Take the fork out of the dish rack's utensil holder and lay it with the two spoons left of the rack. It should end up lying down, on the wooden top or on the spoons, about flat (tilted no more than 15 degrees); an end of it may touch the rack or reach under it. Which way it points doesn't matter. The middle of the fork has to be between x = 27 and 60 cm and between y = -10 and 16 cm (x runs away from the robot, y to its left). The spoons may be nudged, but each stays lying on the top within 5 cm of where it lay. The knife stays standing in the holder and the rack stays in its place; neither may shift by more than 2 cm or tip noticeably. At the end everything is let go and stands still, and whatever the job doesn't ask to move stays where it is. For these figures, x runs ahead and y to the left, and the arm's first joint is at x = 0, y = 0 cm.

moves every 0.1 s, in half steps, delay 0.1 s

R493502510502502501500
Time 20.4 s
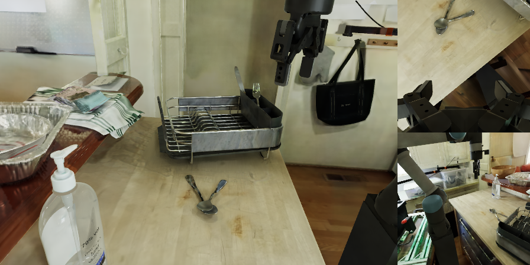C526 R544533372501600500570499571085

R477508540503508503500
R458516586508516506500
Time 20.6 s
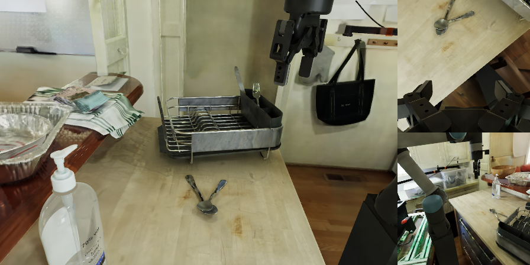C526 R543533373500600501571499570085

R444526637511524509500
R442536680516530509500
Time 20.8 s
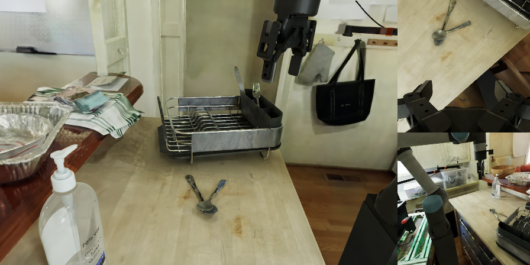C526 R539534382497600504575499566085

R452544716519536511500
R473550741522540510500
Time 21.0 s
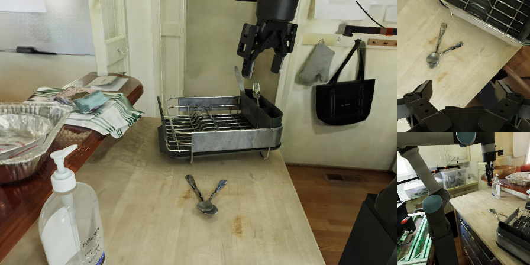C526 R533537399494599510581499558085

R503554757524542511500
R534558762523542508500
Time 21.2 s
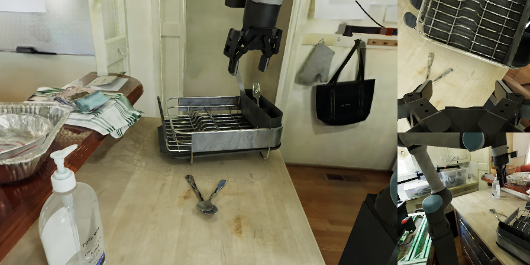C526 R531541422492598518588498547085

R563560751524542505500
R584558730523540502500
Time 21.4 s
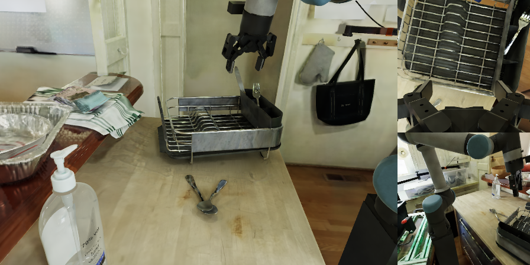C526 R534546446492596527594498535085

R596552698522536501500
R596546661517530501500
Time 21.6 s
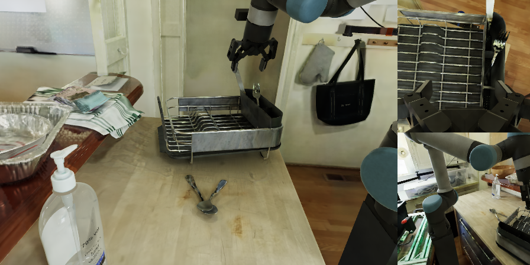C526 R542551467495593535597497522085

R584538615511524501500
R557526568507516499500
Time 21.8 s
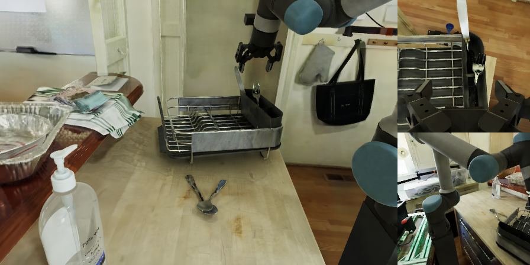C526 R550554482498591541599496513085

R527516528503508499500
R508508506
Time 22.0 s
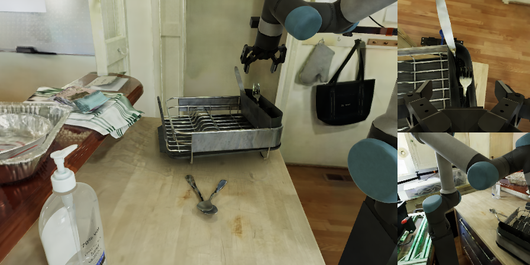C526 R554556488500590543600496508085

R503508497
R505506498
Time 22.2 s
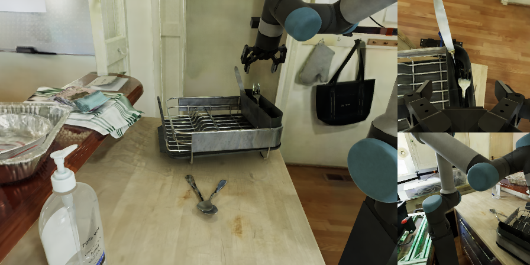C526 R555556488500590543600496508085

R503506497
R503504499
R501504498
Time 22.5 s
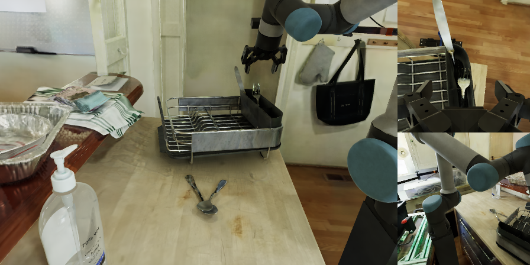C526 R555556488501590543600496508085

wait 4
R500512504500500500488
R500522509500500500488
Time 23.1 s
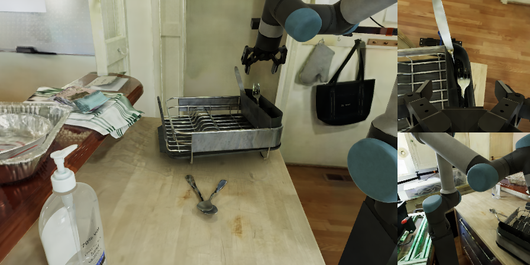C526 R555557488501590543600496508084

R499526511500502500489
R499526513500502500488
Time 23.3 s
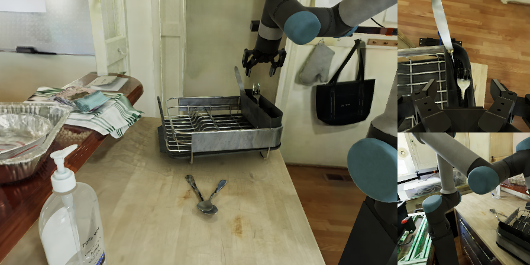C526 R555559489501590543600496507073

R499526513500502500488
R499524511500500500489
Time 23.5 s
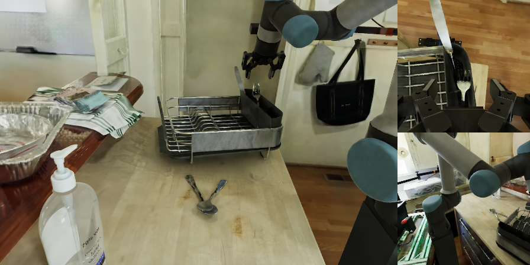C526 R555561490501590543600496507067

R499524511500502500488
R500528513500502500488
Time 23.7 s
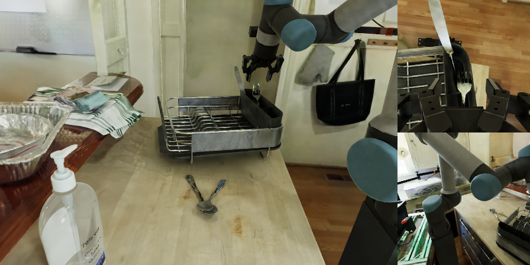C526 R555563491501590543600496506060

R499526513500502500489
R499524513
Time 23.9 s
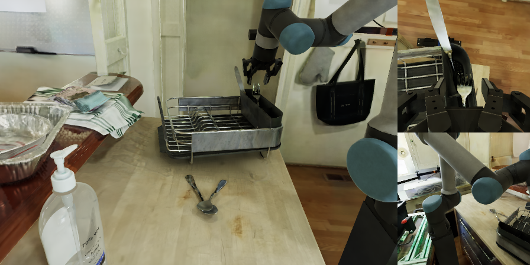C526 R555566492501590543600496506049

R499526513
R501524512
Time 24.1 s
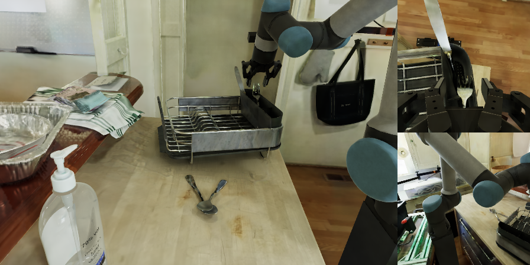C526 R555568493502590543600496505049

R500518509
R501512507
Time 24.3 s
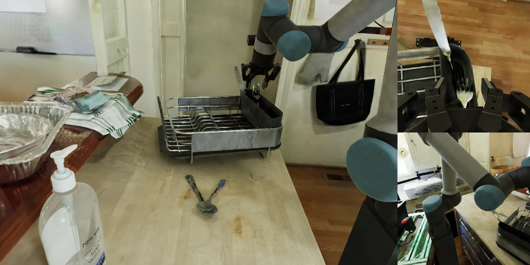C526 R555571494502590543600496505049

R499510506500500500495
R500506504500500500495
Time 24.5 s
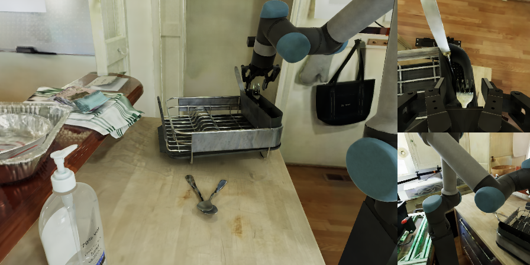C526 R555572494502590543600496505049

R499502502500500500460
R499500502500500500460
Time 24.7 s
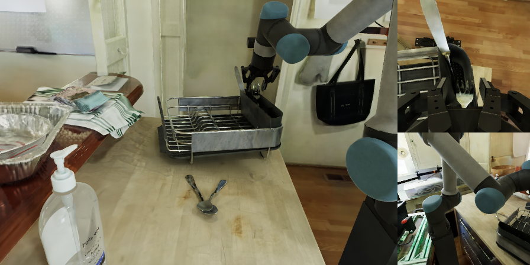C526 R555572495502591542600496505043

R499500502500500500460
R499498502500500500472
